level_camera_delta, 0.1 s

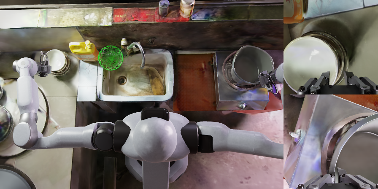R 562 1285 337, -6 99 14, -32 -15 94, 6. L -659 1329 449, -7 96 26, -15 25 -96, 28. Camera 1487, -6 98 21, 100 6 0

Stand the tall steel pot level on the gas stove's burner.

R496516501501500501494 L498526506499503501498
